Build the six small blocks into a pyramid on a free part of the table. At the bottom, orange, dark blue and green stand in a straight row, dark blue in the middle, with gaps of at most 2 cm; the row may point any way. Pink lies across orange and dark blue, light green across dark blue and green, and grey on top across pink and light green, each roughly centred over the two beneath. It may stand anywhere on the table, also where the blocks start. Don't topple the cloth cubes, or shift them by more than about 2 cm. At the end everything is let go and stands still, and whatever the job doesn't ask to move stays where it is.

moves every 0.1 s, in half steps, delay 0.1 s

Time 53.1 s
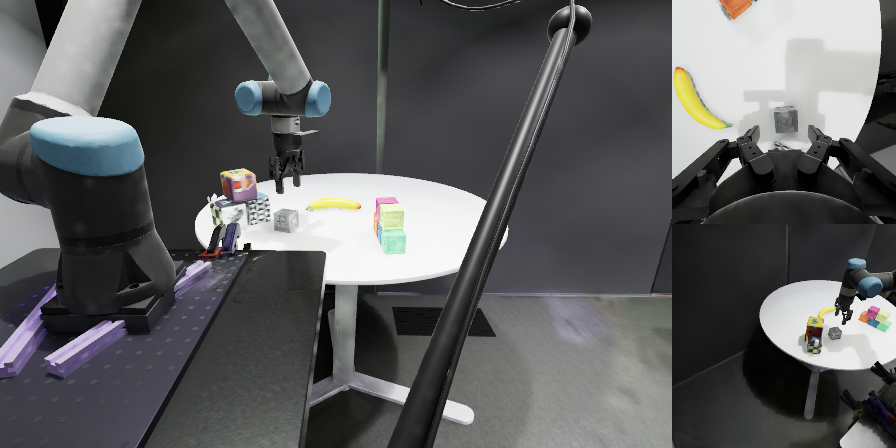C521 R465579524500600500454500411076

R489502499
R494502499
R496502498
hold
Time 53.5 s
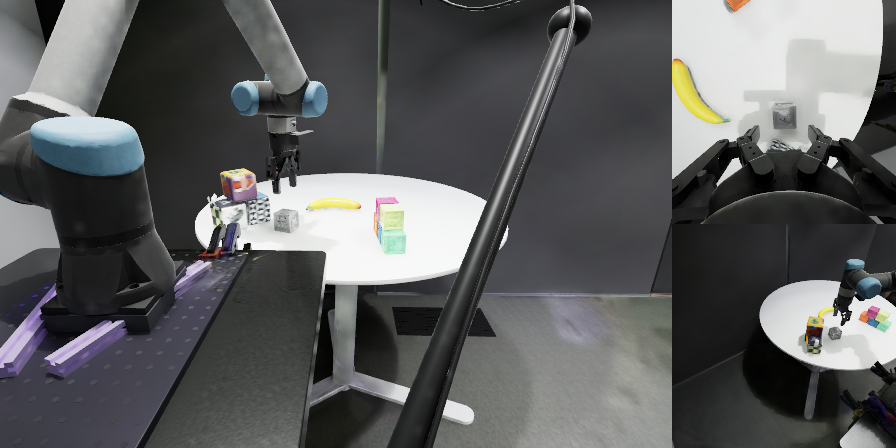C521 R464579524500600500456500410076

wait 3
R504546502
R504632502500498500500
R501678498
R499660497
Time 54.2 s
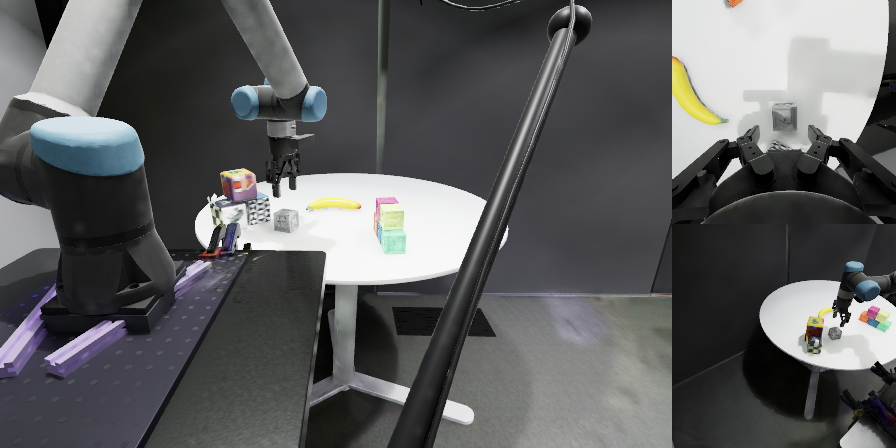C521 R464586524500600501456501410076

R498618495
R498572495
R498540495
R500522496
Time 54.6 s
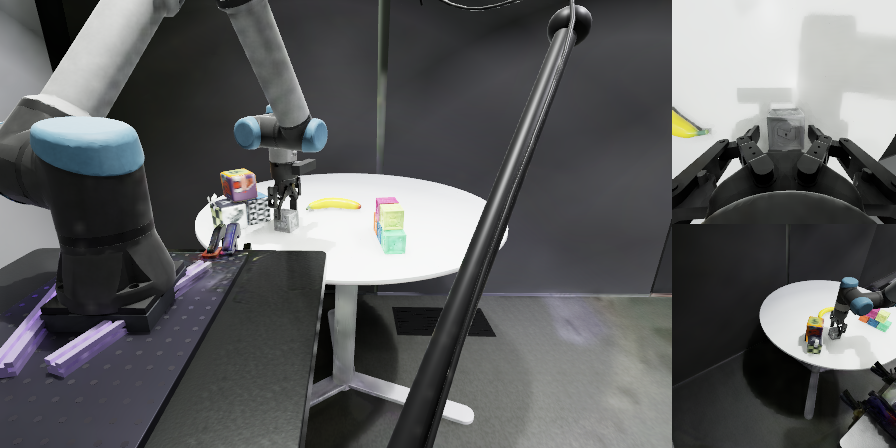C521 R464600524500600501457501410076

R500512496
R499506497
hold
hold
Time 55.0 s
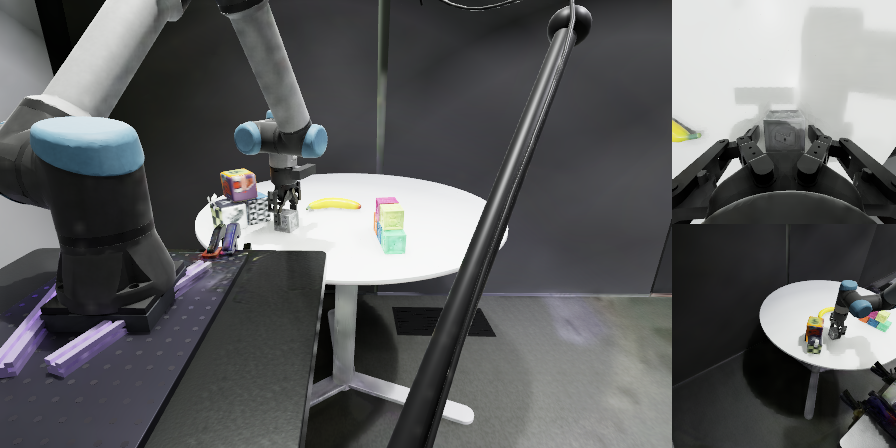C521 R463602523500600500457500410076

R502494501
R502494501
R502494501
R501494503
R501494503
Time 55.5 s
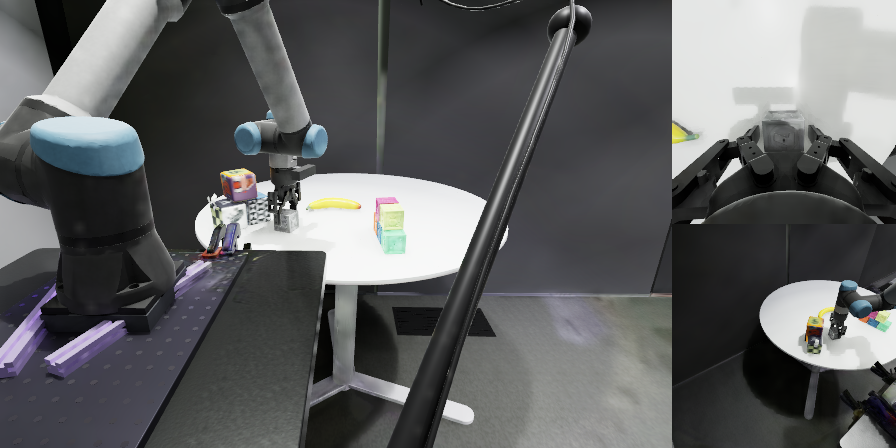C521 R463602523500600500457500410076

R501494503
R501496503
hold
hold
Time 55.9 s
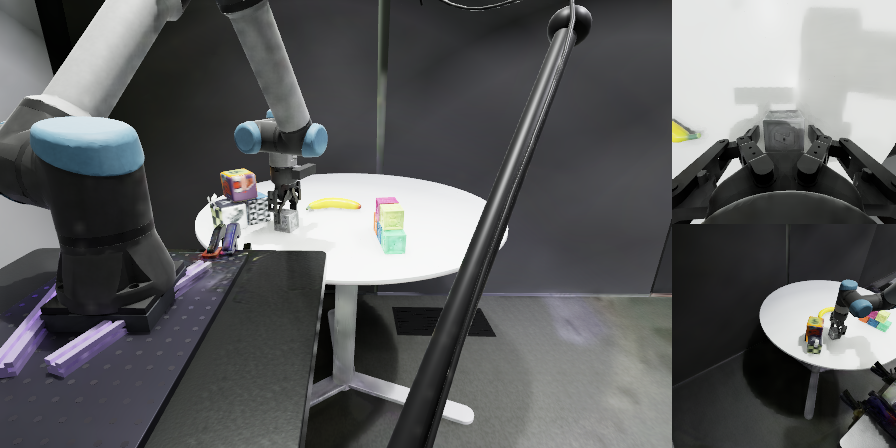C521 R463601523500600500457500410076

hold
hold
R500500500500498500460
R500500500500498500460
R500500500500498500460
